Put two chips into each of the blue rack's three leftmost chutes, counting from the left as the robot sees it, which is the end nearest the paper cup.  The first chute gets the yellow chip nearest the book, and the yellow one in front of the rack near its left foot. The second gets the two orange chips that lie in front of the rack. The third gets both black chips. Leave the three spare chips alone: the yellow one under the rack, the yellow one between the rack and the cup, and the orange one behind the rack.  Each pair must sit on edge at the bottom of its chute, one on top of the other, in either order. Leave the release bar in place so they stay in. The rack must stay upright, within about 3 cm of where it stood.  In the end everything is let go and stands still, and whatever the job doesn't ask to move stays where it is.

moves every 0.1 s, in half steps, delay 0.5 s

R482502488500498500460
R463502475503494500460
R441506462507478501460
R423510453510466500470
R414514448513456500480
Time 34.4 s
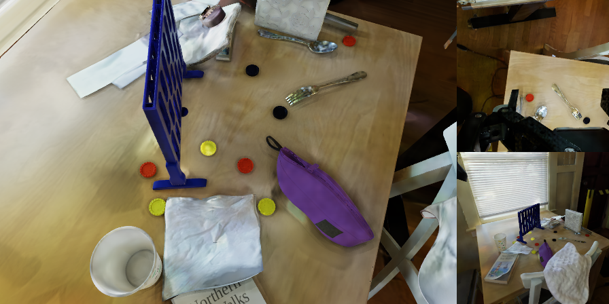C563 R609537397507597475475478406088e705452354

R410516450514450499489
R409518454516448500500
R408520458517448498500
R431514477514460499500
R431516480514460499500
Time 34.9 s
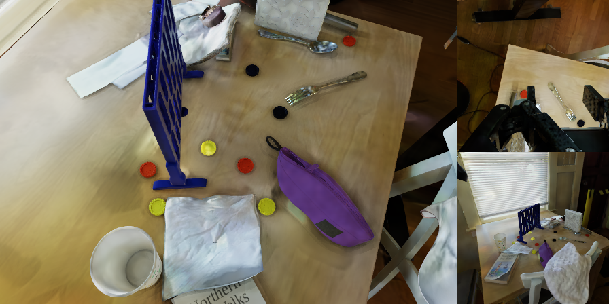C563 R604538393509597479483481403057e704451355

R428518480514458499500
R437514485513466500500
R431520477514462499500
R426524473516458500500
R434520480514464499500
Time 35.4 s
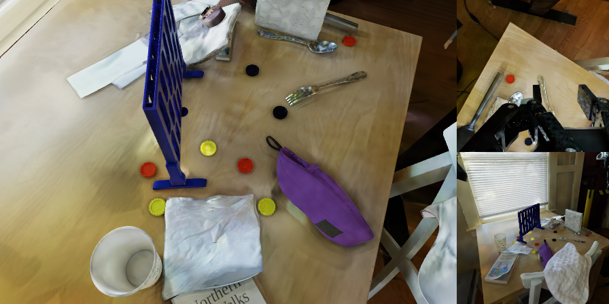C563 R588542380514599491515489402046e692447359

R428524475516462500500
R422528473516460500500
R429524476513464500500
R425528472514462499500
R419530470516460500500
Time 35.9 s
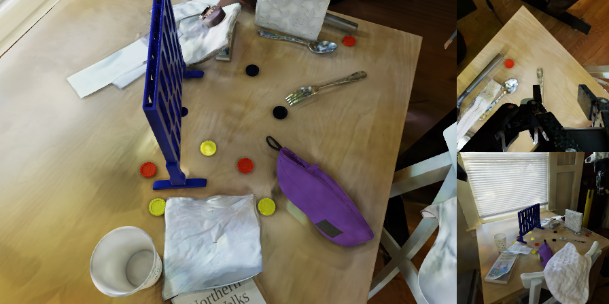C563 R579547374514599501537496407046e683445360

R426526473514464501500
R423532468514462501500
R418536467516460500500
R426530473513464500500
R423534468514462499500
